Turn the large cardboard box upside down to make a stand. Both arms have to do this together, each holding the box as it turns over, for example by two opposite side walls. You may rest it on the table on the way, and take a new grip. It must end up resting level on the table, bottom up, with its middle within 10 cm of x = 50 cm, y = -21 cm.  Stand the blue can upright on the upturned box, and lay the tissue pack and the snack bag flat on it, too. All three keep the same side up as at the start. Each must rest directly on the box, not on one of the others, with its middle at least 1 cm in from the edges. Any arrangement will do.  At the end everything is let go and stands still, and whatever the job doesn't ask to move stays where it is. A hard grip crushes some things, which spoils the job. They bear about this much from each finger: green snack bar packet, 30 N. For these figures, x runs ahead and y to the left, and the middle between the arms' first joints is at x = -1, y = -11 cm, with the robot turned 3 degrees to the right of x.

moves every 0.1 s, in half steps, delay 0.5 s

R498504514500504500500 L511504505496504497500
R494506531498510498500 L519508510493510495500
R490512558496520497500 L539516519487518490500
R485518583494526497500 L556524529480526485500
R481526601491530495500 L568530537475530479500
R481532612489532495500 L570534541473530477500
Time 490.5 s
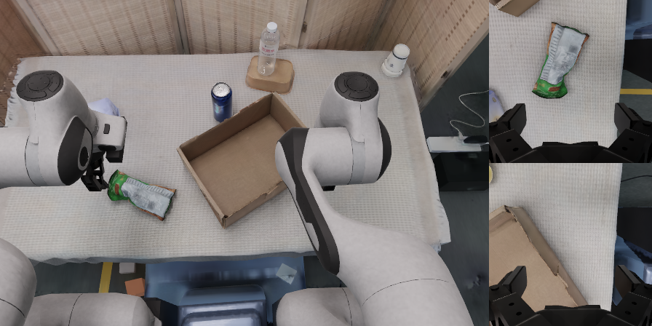C567 R550706337502600500506499400085e554620220 L425705335499600500502500400085e429620217

R482534607487530496500 L562532540473528479500
R484532607489532495500 L560532540473528477500
R484530607489532493500 L562530538472528475500
R485526601491530493500 L559526536474526475500
R485524601493530493500 L561526536476528475500
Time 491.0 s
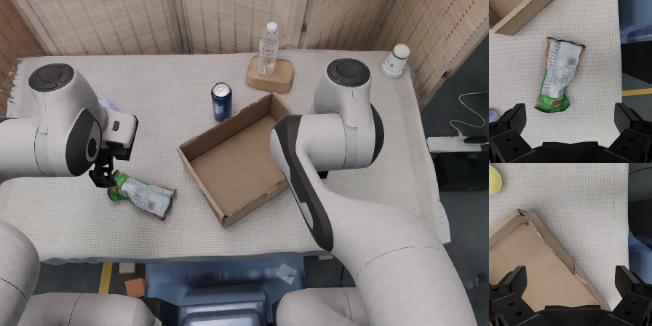C567 R548707348504600500492500400085e553616232 L433707338505600494488494401085e428617225

R487524603493530491500 L562526538478528475500
R491524598493528491500 L559526536478526475500
R491524600492530489500 L561526536478526475500
R491526600490530489500 L562528538478528473500
R492524594490528489500 L559526536480526472500
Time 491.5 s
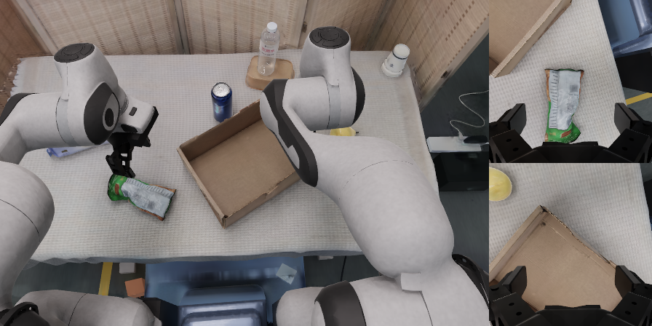C567 R544711364505600494475496403085e551613253 L442712343514597481472485405085e427613241

R491524598490528489500 L559528536480526472500
R491524600490530489500 L562530538480526470500
R489524596492530489500 L559528534482524472500
R487530597492530487500 L552542529482524470500
R487538597492530487500 L545554522484526468500
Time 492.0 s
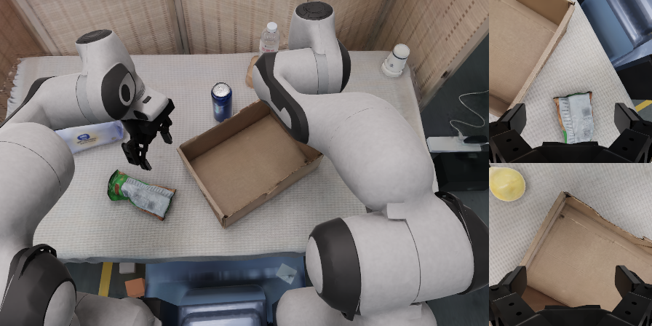C567 R541714381507599492458495409085e551614272 L453716349523592469454482413085e428613257

R486540589492528487500 L536556515484524470500
R490560574492528487500 L530564510484522468500
R494578559492528487500 L525566507484522468500
R500584544494528487500 L521562505486520468500
R502586530494526487500 L515560504486518468500
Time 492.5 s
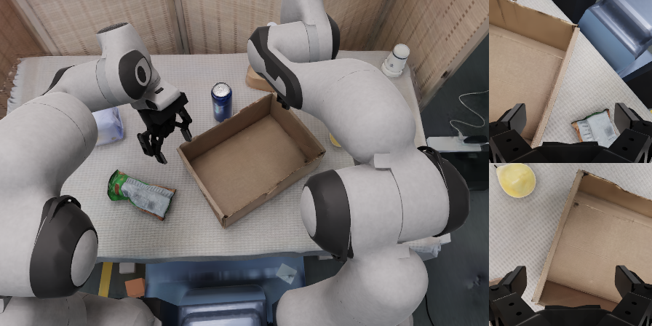C567 R539718397509599488442495419085e551621290 L463721354531585457438483423085e431616273

R505576522496522486500 L510552503488516471500
R504564518498518486500 L508544503488512473500
R504550516500514488500 L508532503491510477500
R504540514501512490500 L508524503493506481500
R504534512501510492500 L508520503494504485500
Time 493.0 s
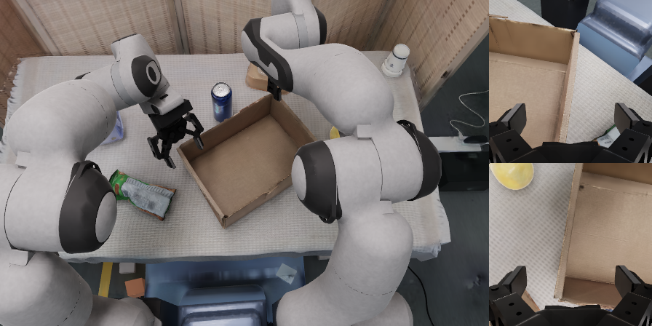C567 R537731407510598482427495432085e550630305 L468734354538574445425491435085e434621288

R505530509501508492500 L510516503494504487500
R505528509501506492500 L510514503494502487500
R505528509501504492500 L510514503494502487500
R503524510501502494500 L508510503494502489500
R503524510501502494500 L506512503495500491500
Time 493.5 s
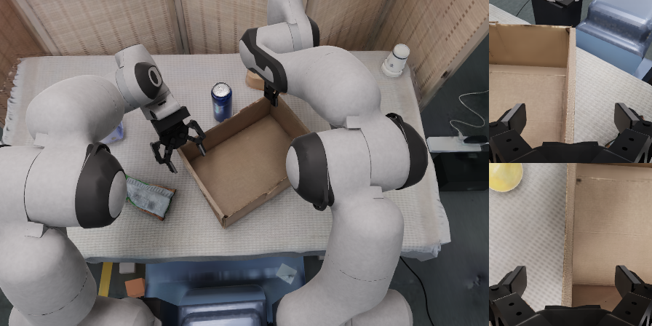C567 R537739408512597479421497439085e548635311 L468741353541568440420496440085e434626296

R505526509501502494500 L508512503495500493500
R505522507501502494500 L508508503495500493500
R505518507501500494500 L508506503497500492500
R503514508501500494500 L506504503497498492500
R503510508501500494500 L506502503497498492500
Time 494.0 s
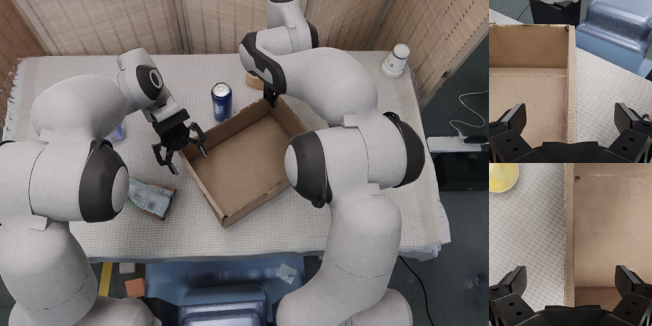C567 R537743409512597478419497442085e548636312 L469744353542566438418498442085e434627298

R503510508501500494500 L504502503497498494500
R505510507501500494500 L504502503497498494500
R503510506 L504504503497500494500
R501508506 L504502501
R501504504 L502502502
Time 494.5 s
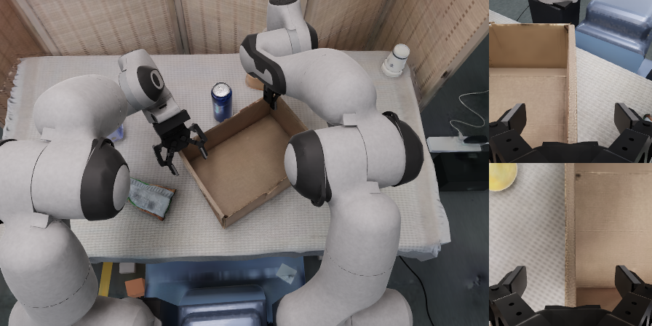C567 R537744409512597478419497442085e548637313 L469744353543566438418498442085e434628299

hold
hold
hold
hold
hold
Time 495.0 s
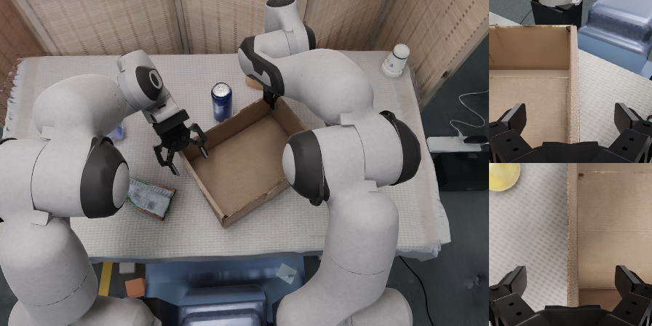C567 R537746409515597479419500442085e548637313 L470745353545564437419500442085e434629300

R499498496
R499498496
R499498496
R499498496
R499498496
R499498496
R499498496
R499498496
R499498496
R499498496
R499498496
hold
R497512494 L497512494
R495524493 L495524491
R495526493 L495526491
R495534495 L495534493
R496536499 L496540499
R496538503 L496542503
R497538504 L497544504
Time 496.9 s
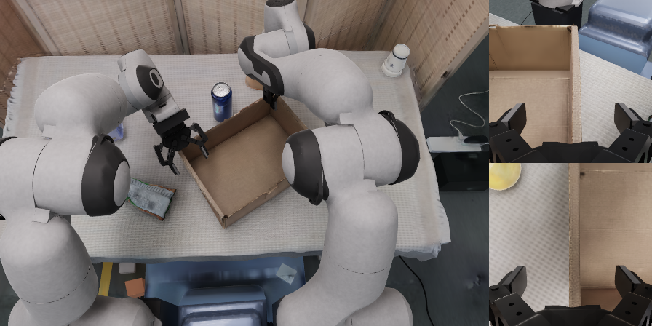C567 R537746410515597479419500442085e547638314 L470745353545563437418500442085e434629301

R497536506 L497544504
R497536508 L499544506
R497534508 L499542506
R497530508 L499536506
R499524508 L501530506
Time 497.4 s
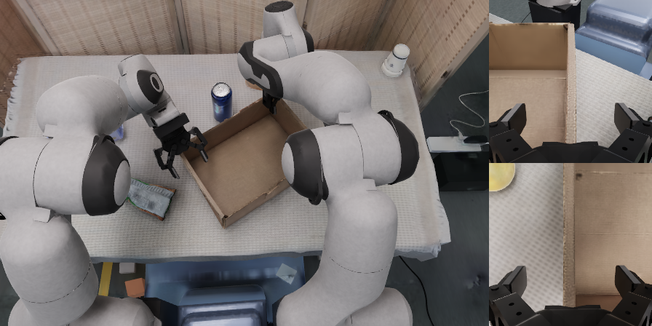C567 R537750408515596477419499442085e547638314 L469748352545563436418500442085e434630301

R499518508 L501524508
R499514508 L501522508
R499514508 L501520508
R501512506 L501520508
R501510504 L503518506
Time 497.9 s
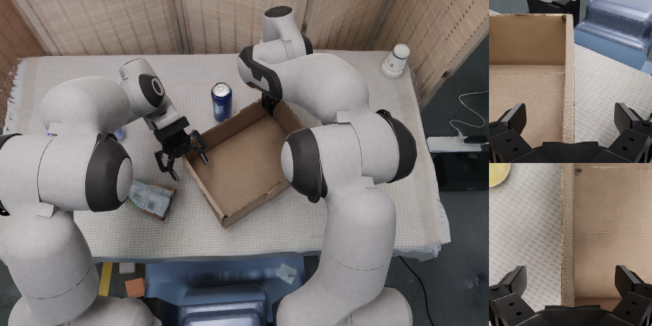C567 R537753408515596477419499442085e547639315 L469752351544563436418499442085e434631303

R502506502 L503514504
L502508502
L502502502
L503498504
L501496504
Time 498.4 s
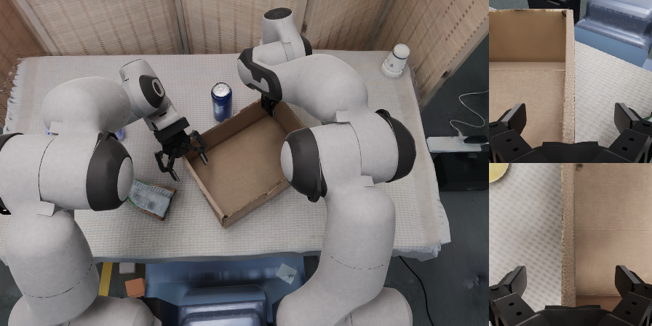C567 R537755408515597479419499442085e547640316 L469753352544564437418500442085e434632303

L501496504
L500496502
L500496502
L500496502
hold
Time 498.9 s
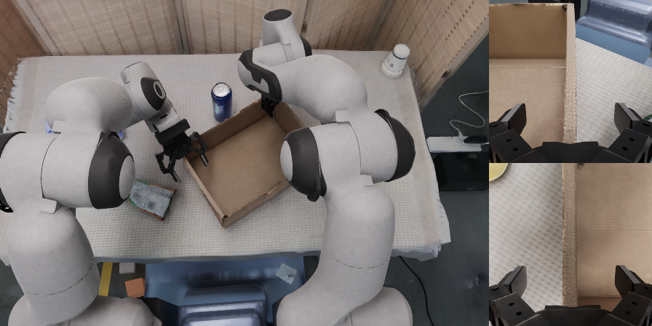C567 R537756409515597479419500442085e547640316 L469755352545564437418500442085e434632304

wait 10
R500500498500500500460 L500498498498498500460
R500500498500500500460 L500498498498498500460
R500500498500500500460 L500498498498498500460
R500500498500500500460 L500498498498500500460
R500500498500500500460 L500498498498500500460
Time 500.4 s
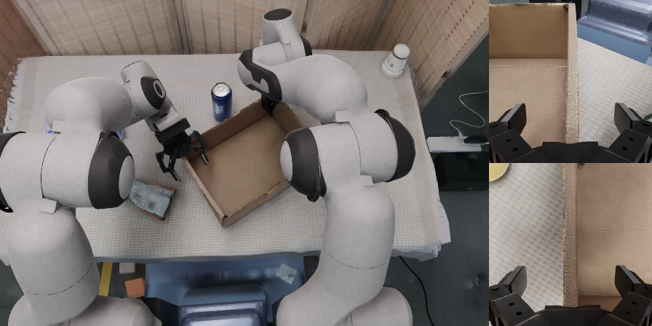C567 R537755409515597479419500442085e547640316 L469755353545564437418500442085e434632304

R500500498500500500460 L500498498500500500460
R500500498500500500474 L500500500500500502475
R500502500500500500488 L498500498500500502488
R500502500500500500488 L498500498500500502488
R500502500500500500488 L498500498500500502488
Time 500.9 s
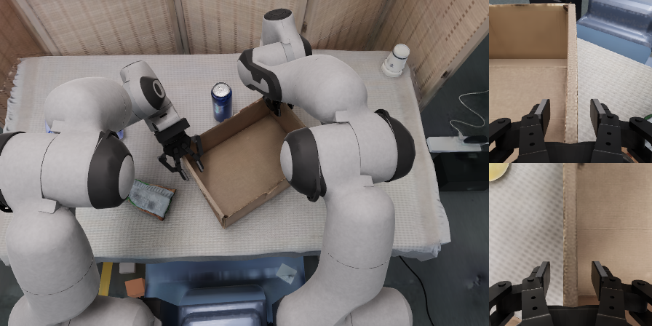C567 R537755409515597479419500442034e547640316 L469755352545564437419500442033e434632304

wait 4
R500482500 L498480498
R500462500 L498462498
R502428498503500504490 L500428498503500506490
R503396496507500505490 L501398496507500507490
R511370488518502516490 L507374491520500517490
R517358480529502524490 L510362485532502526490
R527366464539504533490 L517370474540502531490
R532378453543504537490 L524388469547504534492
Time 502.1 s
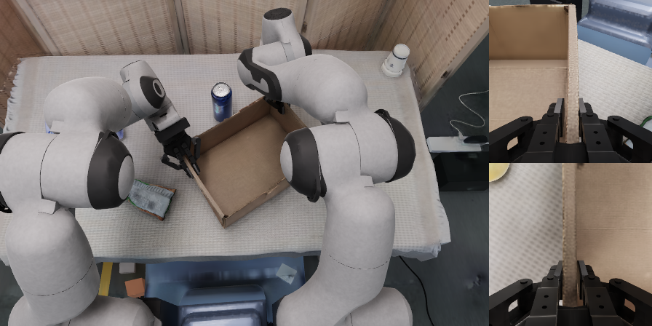C567 R537754409515597479419500442013e547639315 L470753353545564437419501442012e434631303

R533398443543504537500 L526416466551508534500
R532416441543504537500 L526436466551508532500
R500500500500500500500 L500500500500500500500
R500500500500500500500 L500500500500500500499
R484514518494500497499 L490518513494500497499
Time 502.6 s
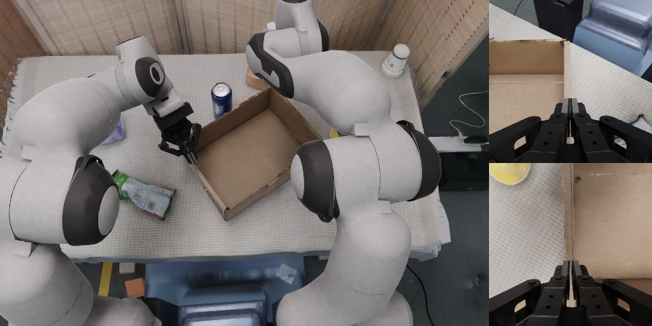C567 R540730410504600498418502443001e550627300 L472729353536578449419499441001e433620285

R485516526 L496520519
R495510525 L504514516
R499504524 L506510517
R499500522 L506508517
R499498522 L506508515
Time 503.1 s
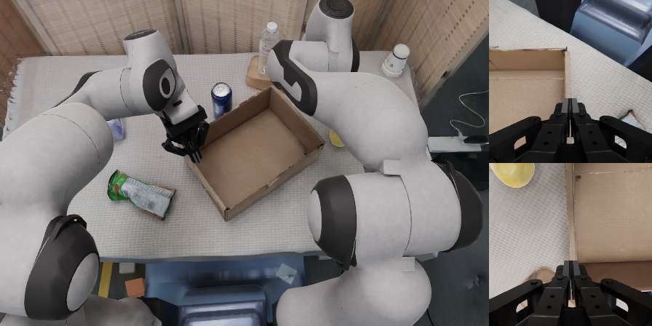C567 R545721404496599510417502444001e553618285 L474720349527587459419498441001e433614268

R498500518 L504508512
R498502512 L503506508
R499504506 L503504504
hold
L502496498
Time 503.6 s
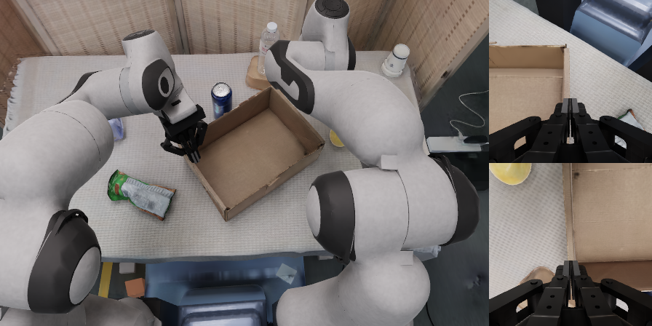C567 R544722406496599510417502445001e553619287 L474721350527587459419497441001e433615270

R501498496 L499494496
R501496494 L499496496
R499496496 L499496496
R503500492502498502540 L501500494506498503540
R505502489504498503540 L505504493511500507540
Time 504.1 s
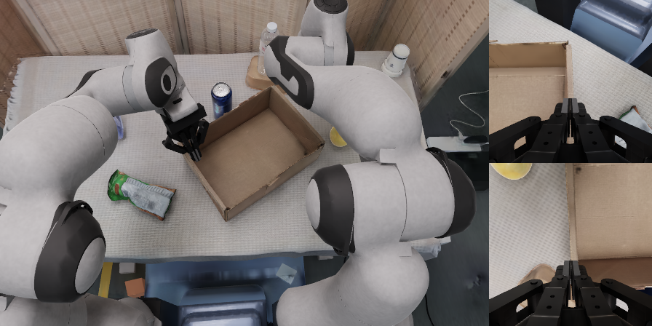C567 R543723408496599509417501445001e553620289 L474723352527587458418498443001e434615273

R508510485507498505540 L507512489520500511540
R510516481511498509540 L508518481527498519540
R513522474513496510540 L504524473536498527540
R512526466516496514540 L506526467541498533540
R513526460516496516531 L505526463545498534533
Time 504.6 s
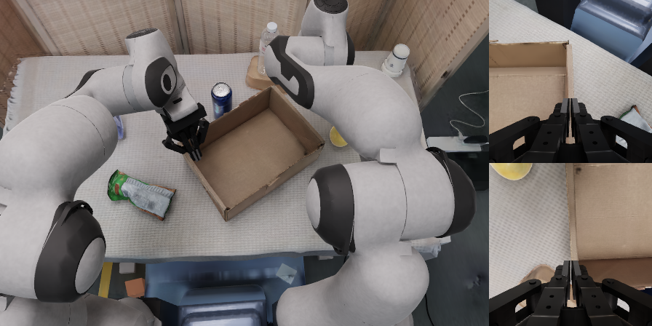C567 R544723408496600509416501445016e553620289 L475723352527587459418499443016e434615272

R513524458519496518518 L505526463547498536520
R511524460518496516505 L499530466549498536508
R511526462520496515500 L496532470549498534500
R506530471520496515500 L489534479549498534500
R501532476520496513500 L484536486549498532500
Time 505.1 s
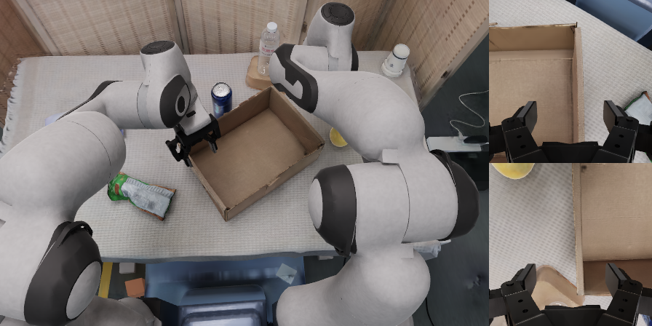C567 R546727407492599514417501444080e554619288 L478728352516596476418500443077e434614265

R500534482518498514500 L483536492549498532500
R500536486518498512500 L479536497549498532500
R501538492518498512500 L478536499548498530500
R503544496520500511500 L480534503546498528500
R506536497515500508500 L484526500533498520500
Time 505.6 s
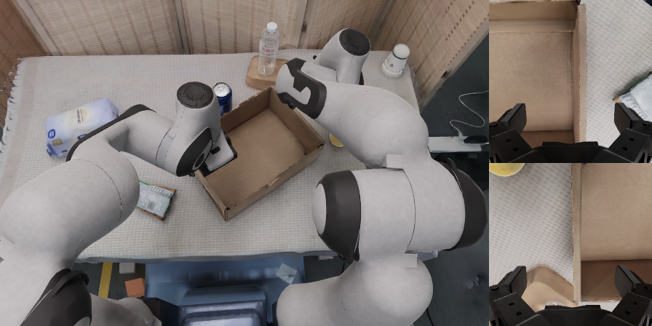C567 R548733403483596523418499442085e555618286 L480734350495600505418499443085e435613256

R508536499513500506500 L488528502528498516500
R508532499511502505500 L491528505526500515500
R508530499513502504500 L491530507526498515500
R510530499511502505500 L493534505522498513500
R510530497510502503500 L492532503520498515500
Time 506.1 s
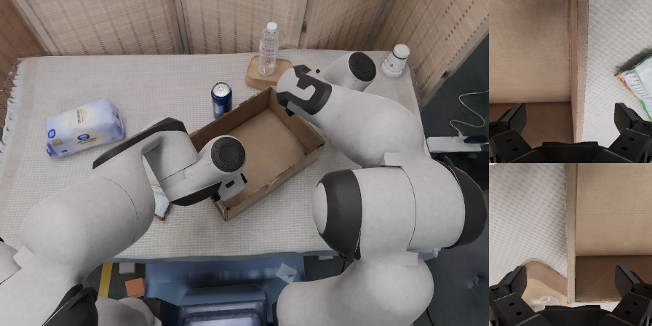C567 R546738402475592531419498441085e555619287 L478740350477592531418499442085e437613255

R513526494508502503500 L493526505518498514500
R514526496508502501500 L495524507513498510500
R512524496508502501500 L497522510511498507500
R512520496506502499500 L498516512509498505500
R512516496 L498512512506498503500
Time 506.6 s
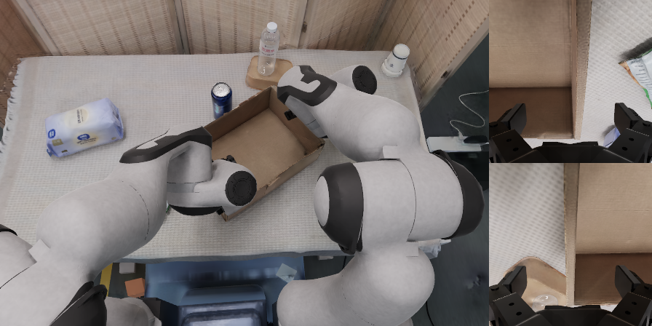C567 R545743403471589535420498440085e556620290 L477743350469583546418501443085e439613257

R514512498 L500510512
R514510498504504497500 L499506510
R514510498504504497500 L499506510
R512510496 L499506510
R507508495 L499506508
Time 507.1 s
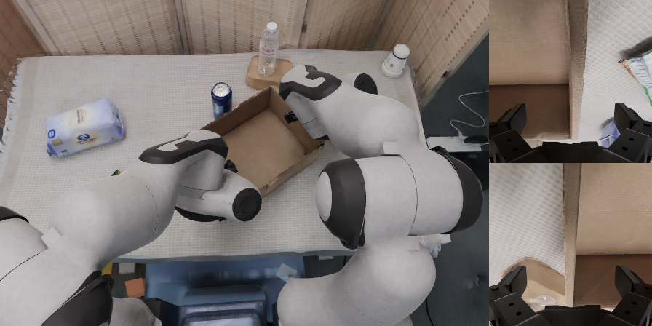C567 R545745403469587537421497439085e557621292 L477746350465579551418500443085e441614261

R505506493 L501506504
R501502496 L500504502
R499498496
hold
R500496498
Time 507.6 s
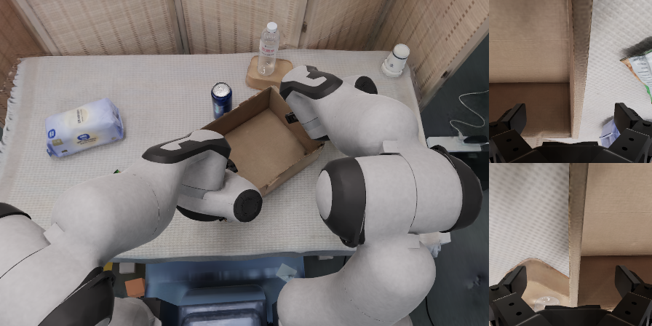C567 R546746403470587539420499440085e557621292 L477746351464577552418501442085e441614262

R500496498
R500496498
R500496498
R500496498
R500496498
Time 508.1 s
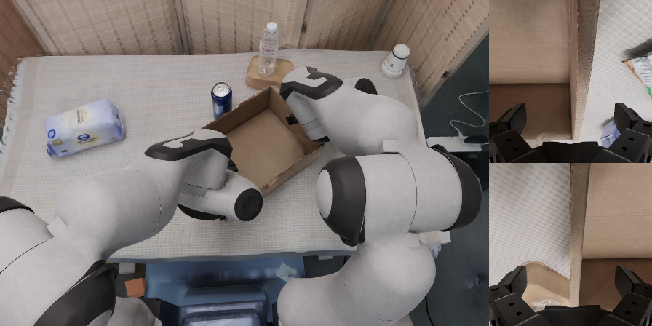C567 R547747403470587539419499441085e557622293 L477747351464577552419501442085e441614264

R500496498
R500496498
R500496498
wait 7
R498516500 L498514498
R498530500 L498528498
R498530500 L499530496
R499538504 L499542494
R499542508 L503548494
R500544512 L503550496494496499500
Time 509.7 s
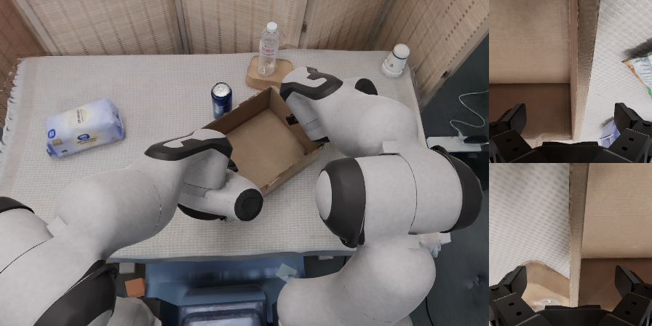C567 R547747403470587539419499441085e557621292 L477747352464577552418501442085e441614264

R498542512 L505550495494496499500
R498540514 L506546499494498499500
R498530518 L508538501
R499528520 L511536505
R499528522 L511536505
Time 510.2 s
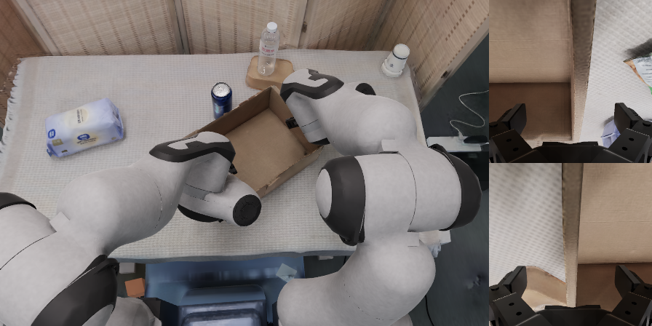C567 R547750401470587539419498441085e557622293 L476749351464576554418502443085e441615266

R499526522 L509534507
R501524524 L509532505
R501520526 L509528505
R501516526 L509524505
R501512526 L509522507
